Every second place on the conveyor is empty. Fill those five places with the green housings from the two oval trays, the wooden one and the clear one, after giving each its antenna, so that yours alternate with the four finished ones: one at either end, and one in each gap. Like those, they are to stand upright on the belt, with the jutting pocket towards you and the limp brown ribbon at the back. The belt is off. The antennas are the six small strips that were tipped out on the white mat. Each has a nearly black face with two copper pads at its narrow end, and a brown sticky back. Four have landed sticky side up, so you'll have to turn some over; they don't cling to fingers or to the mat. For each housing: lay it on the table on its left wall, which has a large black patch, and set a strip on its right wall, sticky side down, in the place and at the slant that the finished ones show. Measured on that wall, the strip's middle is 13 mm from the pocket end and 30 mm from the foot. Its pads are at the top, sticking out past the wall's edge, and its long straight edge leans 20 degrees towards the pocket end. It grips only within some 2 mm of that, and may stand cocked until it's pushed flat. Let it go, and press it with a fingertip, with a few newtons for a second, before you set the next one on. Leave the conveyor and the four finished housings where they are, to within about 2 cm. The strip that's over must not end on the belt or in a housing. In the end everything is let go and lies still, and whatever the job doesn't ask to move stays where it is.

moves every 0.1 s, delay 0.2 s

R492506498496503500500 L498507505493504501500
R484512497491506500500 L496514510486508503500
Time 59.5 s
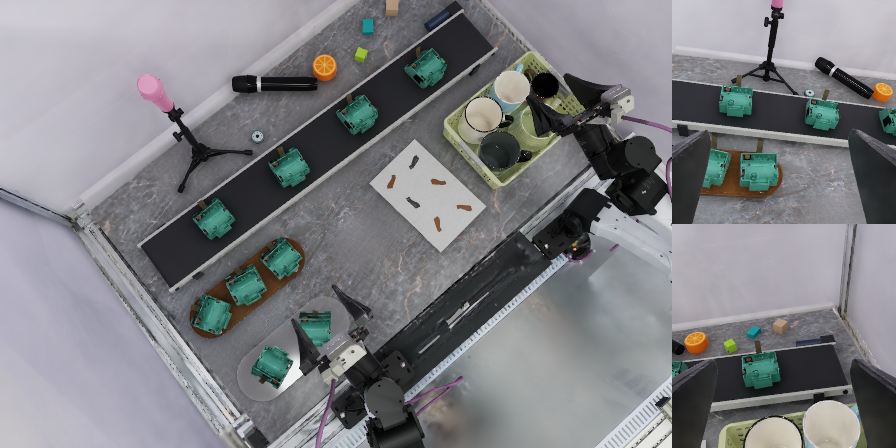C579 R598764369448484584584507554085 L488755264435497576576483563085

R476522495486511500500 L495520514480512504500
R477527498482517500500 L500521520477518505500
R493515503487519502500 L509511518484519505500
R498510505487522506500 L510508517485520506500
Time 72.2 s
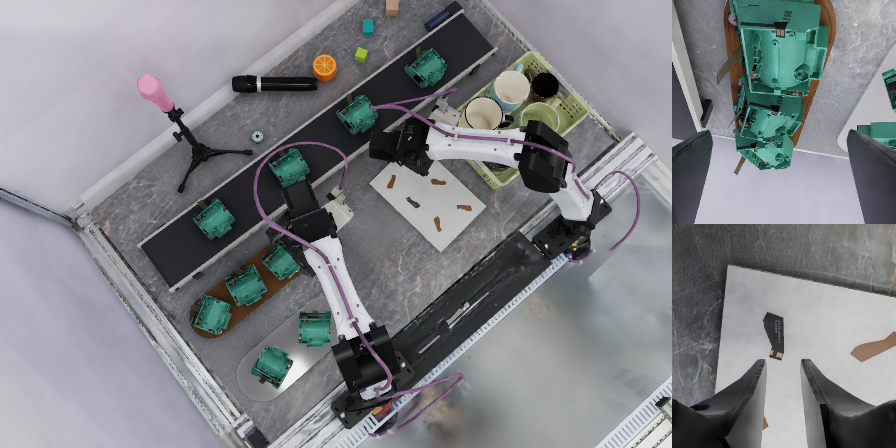C579 R546840355527588540583500445022 L473818293483598504571515431083

L492516503498503502500
L491516503498503502500
L491515503498502502500
L492512503498502502500
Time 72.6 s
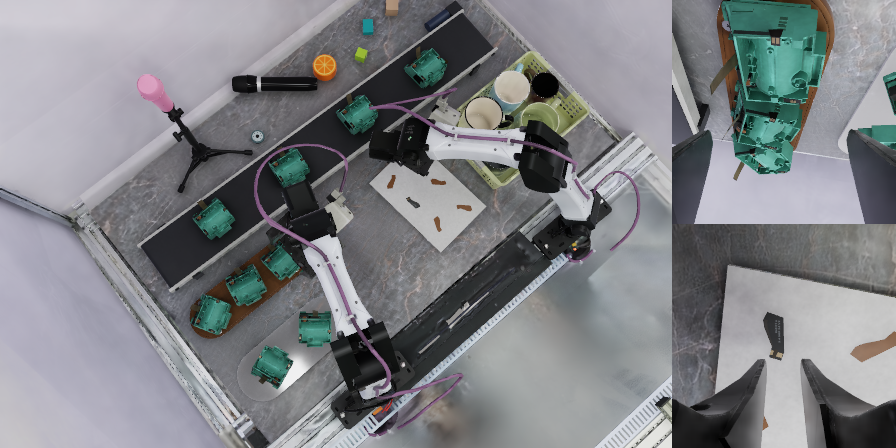C579 R546840355527588540583500445022 L473821293483598503570514430083

L493509503498502502500
L493507502498502502500
L494507502498502502500
L494507501498502502500
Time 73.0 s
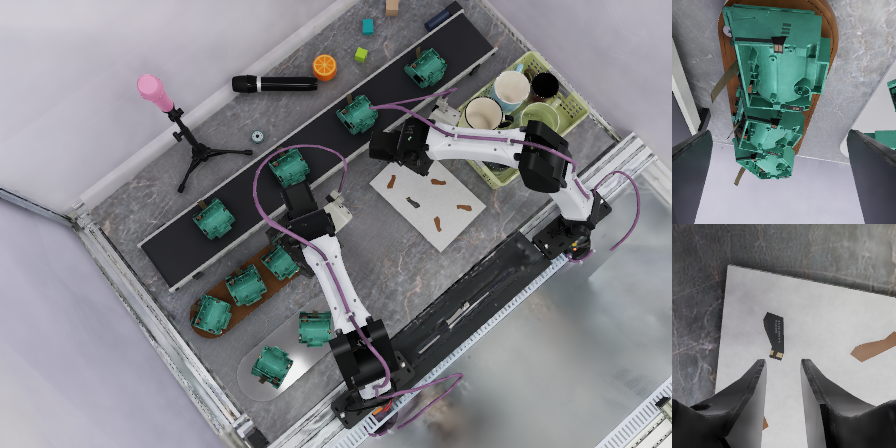C579 R546840355527588540583500445022 L472823294483598503570514430083

L494506501498502502500
L496504500
L497501500
hold
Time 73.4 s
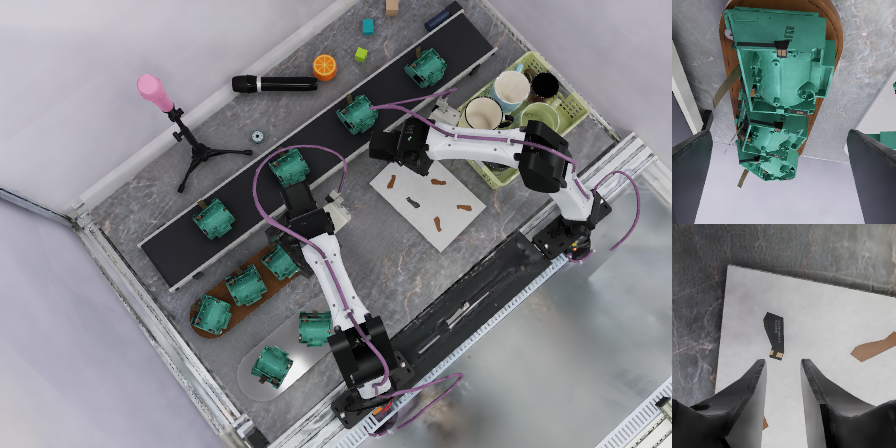C579 R546840355527588540583500445022 L471824294482598502569514429083

hold
hold
hold
L501504499500499499500
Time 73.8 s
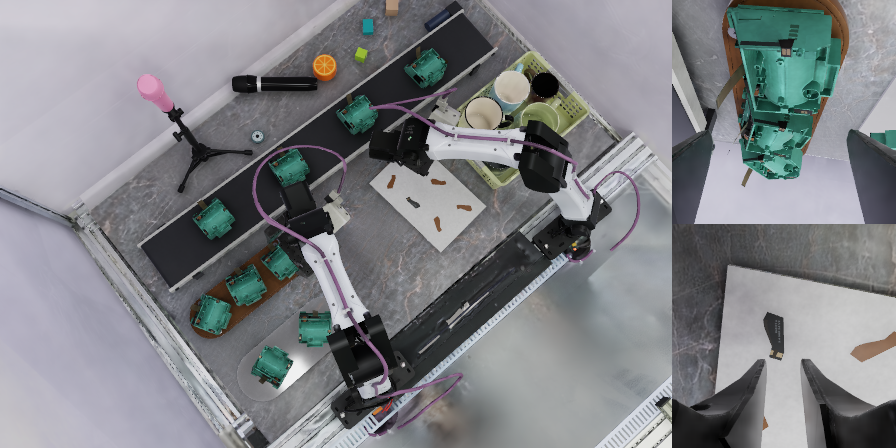C579 R546840355527588540583500445022 L470824294481598502568515428083

L501509499499499498500
L501516498498498497500
L500521499498498496500
L500523500499498497500
L500521501
L500516503
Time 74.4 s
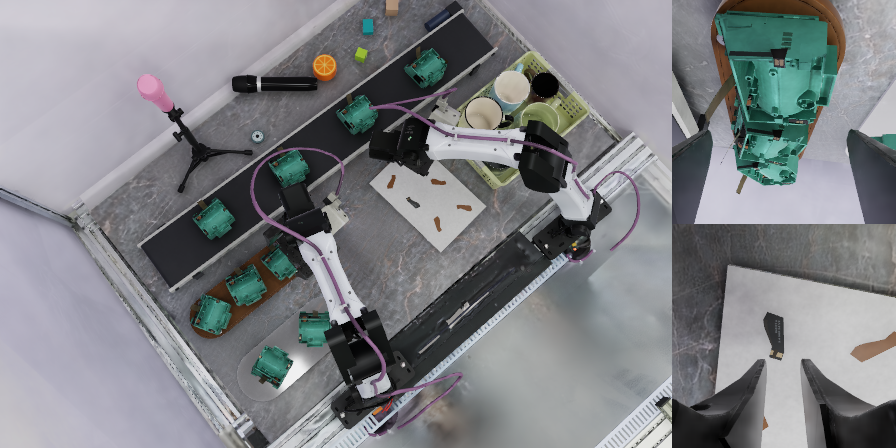C579 R546840355527588540583500445022 L470829293482598499569512428083

L500512505
L500509505
L501510504
L501510503
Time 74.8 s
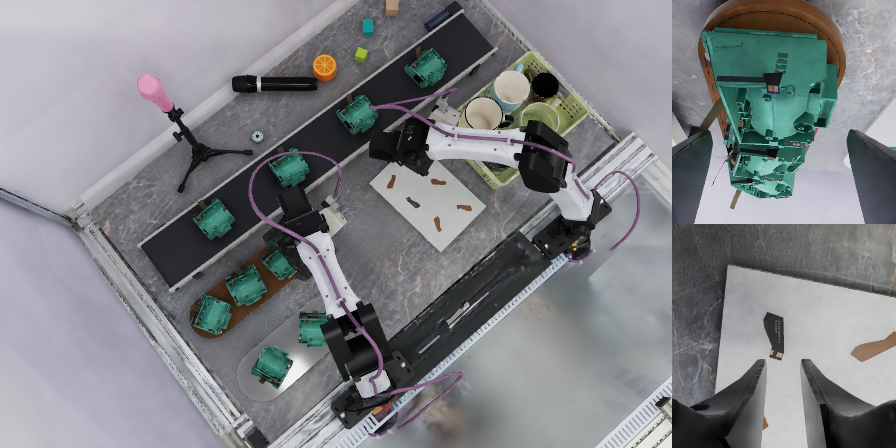C579 R546840355527588540583500445022 L469833292482598498570511429083

L501511502
L500510502
L501508503
L502505503
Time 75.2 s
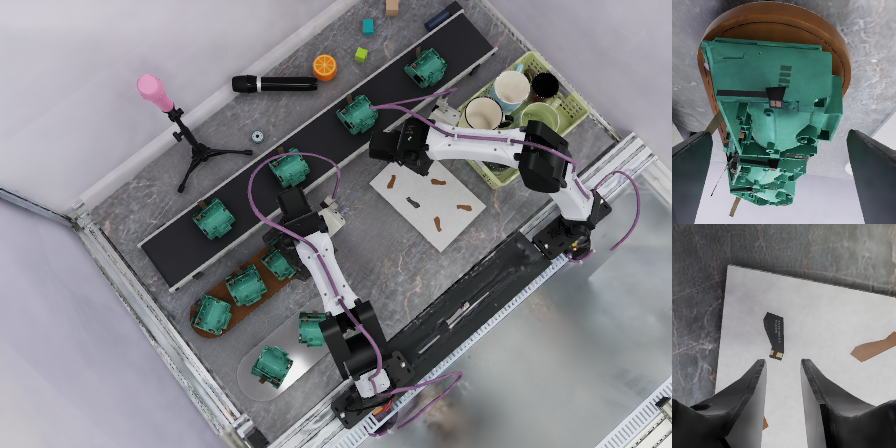C579 R546840355527588540583500445022 L469836292482598498570512429083

L503503503
L503502502
L503502502
L504502502
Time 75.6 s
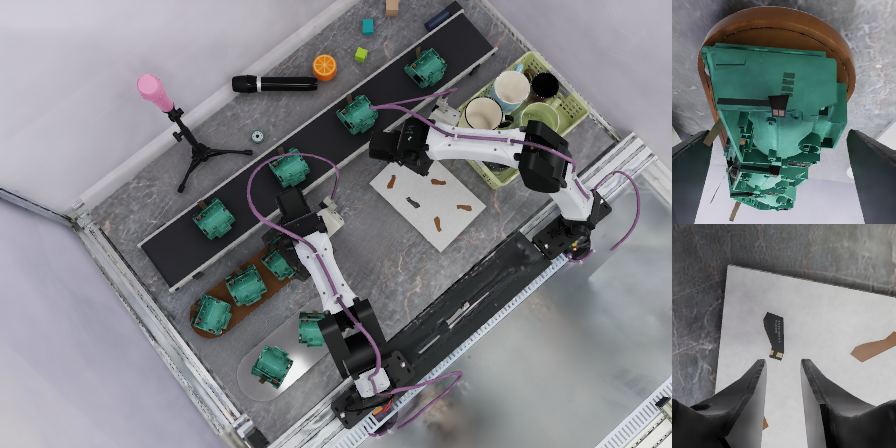C579 R546840355527588540583500445022 L468837292482598499570512430083

L503502502
L503501501
L502501501
hold
hold
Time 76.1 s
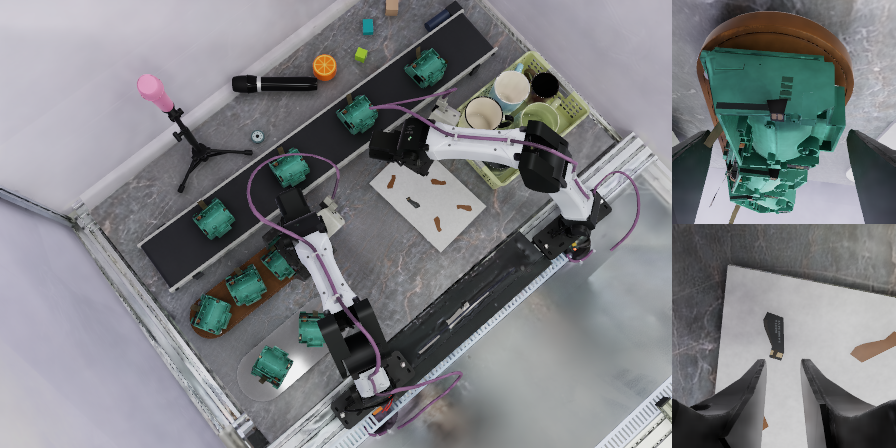C579 R546840355527588540583500445022 L468837293483599499570511429083

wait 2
L501502500
L501504499499501500500
L501504499
L501503499
L501502499499500500462
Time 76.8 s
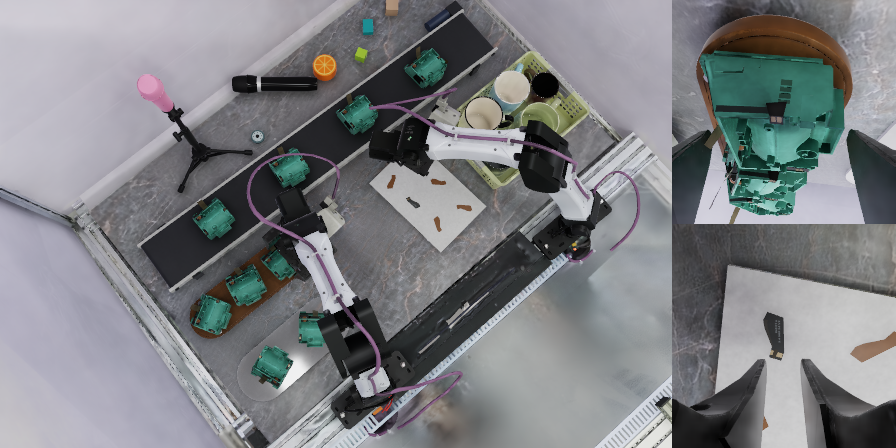C579 R546840355527588540583500445022 L469838293484599499570511429083

L501501500500500500462
L501501500500500500473
L501501500500500500481
L501501500500500500481
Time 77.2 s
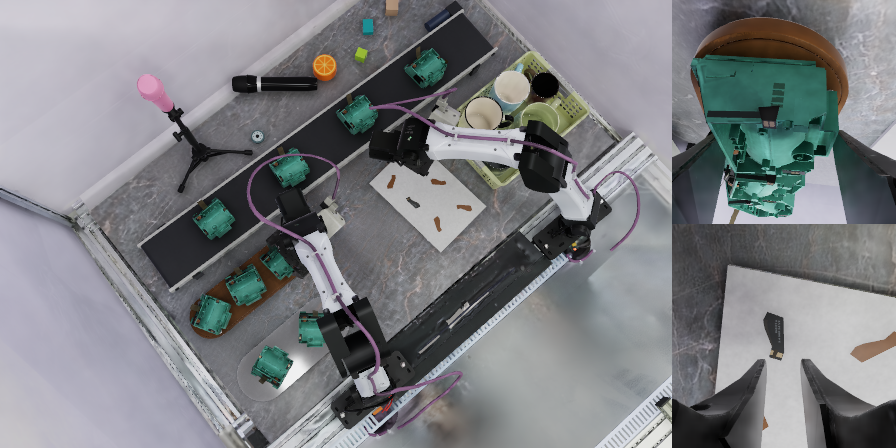C579 R546840355527588540583500445022 L469838293484599499570510429064

L501501499500500500481
L499493501502500501490
L499485502505500502490
L499477502505500502490
L499470502505500502490
L500458501507499502490
L500448501509497501490
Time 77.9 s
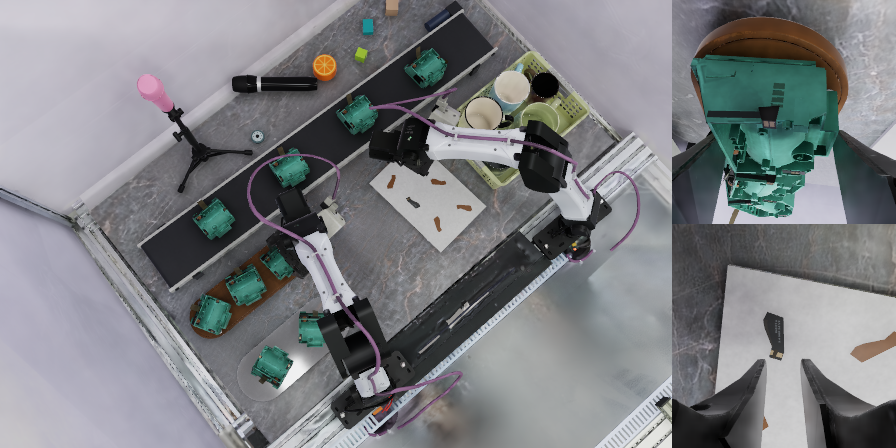C579 R546840355527588540583500445022 L469838293484599499570511429064

L503439498516493500490
L506435493521489498490
L511436487524486496490
L515440485525484495490
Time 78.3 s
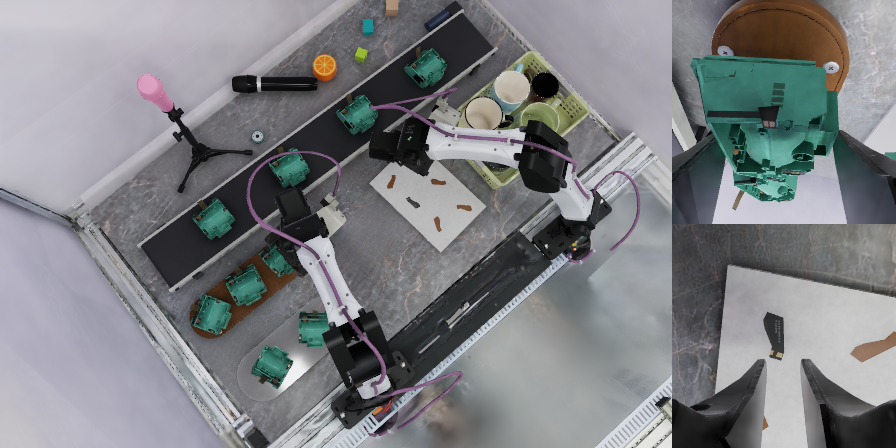C579 R546840355527588540583500445022 L469829293484598507571516431064

L520448485524484493490
L523453485523484492490
L525455487524484491490
L526454489525484492490
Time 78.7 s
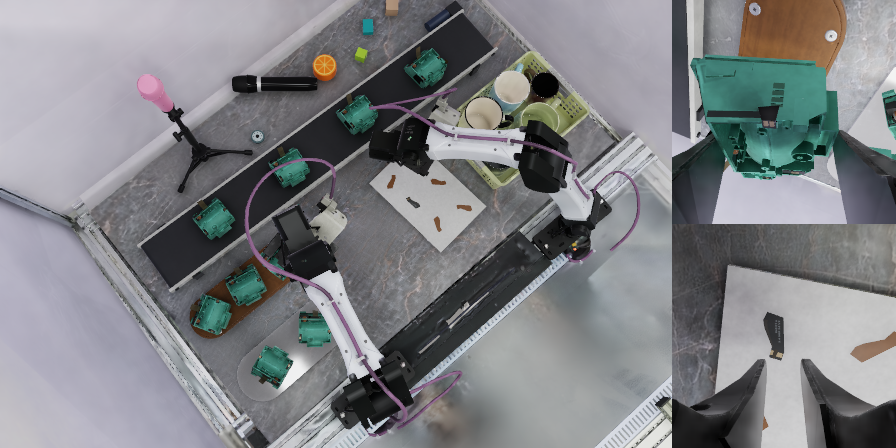C579 R546840355527588540583500445022 L472812290484595528579529446064

L529455491525484492490
L531455494526483492490
L534459499526483491490
L537461503527484491490
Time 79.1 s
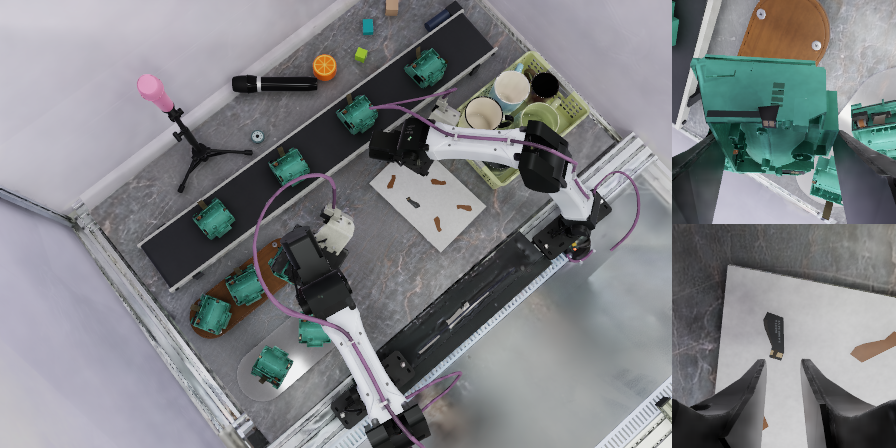C579 R546840355527588540583500445022 L479800286483588545586535464064

L540466511528484492490
L539469516529483492490
L536478523530481493490
L531484528531479493490
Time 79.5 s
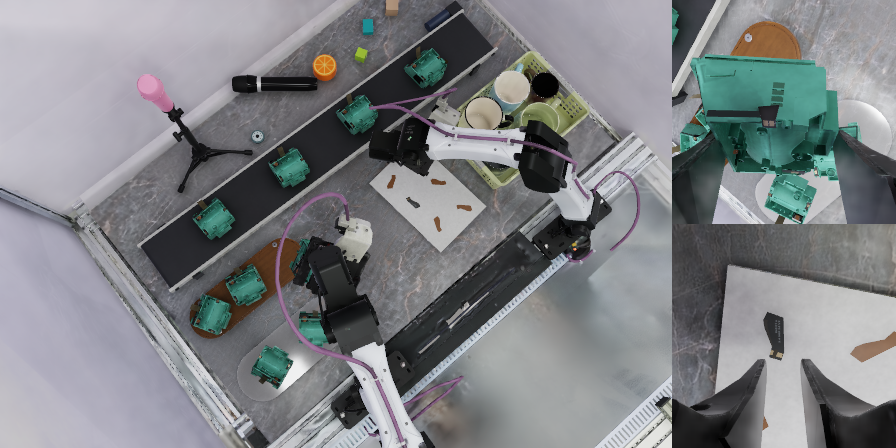C579 R546840355527588540583500445022 L492792285484578560592534481064

L524492533532477494490
L519494537534476494490
L513495540536475493490
L510494542539475493490
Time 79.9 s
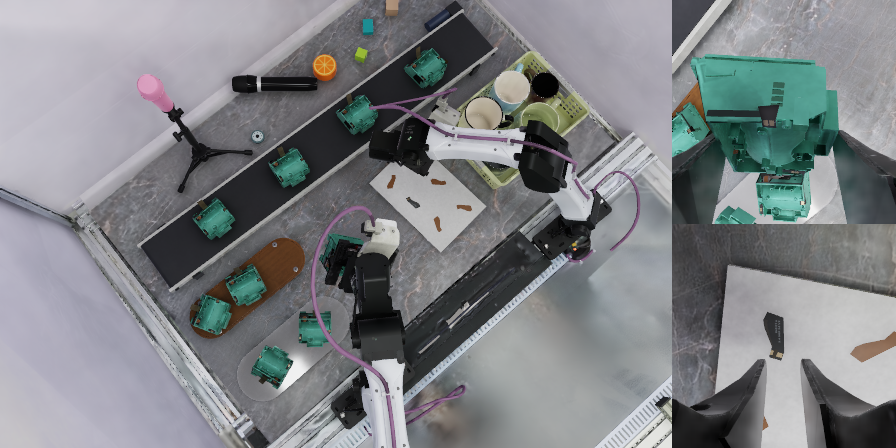C579 R546840355527588540583500445022 L505796290481568571595531495064

L507493542541475492490
L505492543542475492490
L503491543543476491490
L503493544542476491490
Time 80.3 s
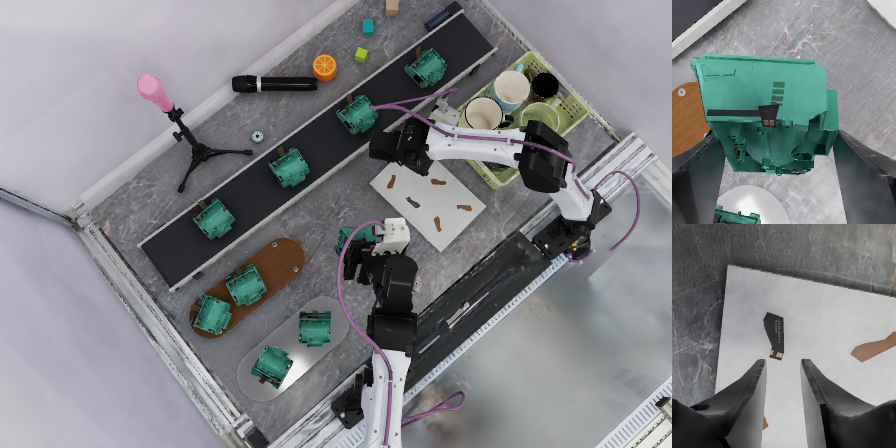C579 R546840355527588540583500445022 L512807297472554579595528515064

L502494542541478491490
L502493541541480490490
L500484535537483490490
L500484533533487491490
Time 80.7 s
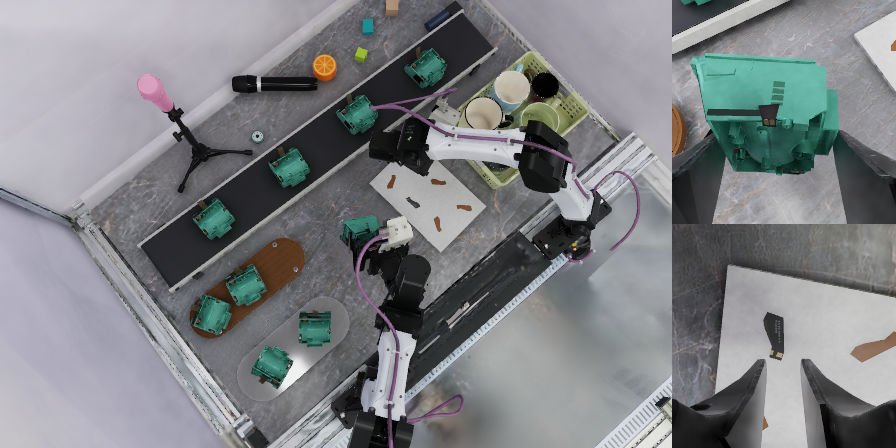C579 R546840355527588540583500445022 L514820306460537584592522534064

L501485533528490492490
L502495534524493493490
L501493525519494494490
L500493523518495494490
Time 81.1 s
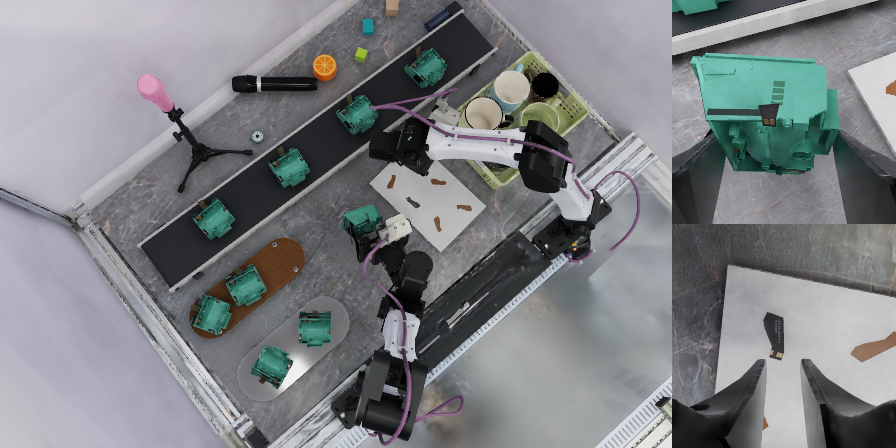C579 R546840355527588540583500445022 L515827314454526585589514544064

L499489523518495494490
L499494523517495494490
L499496521514496495490
L498489520515496495490
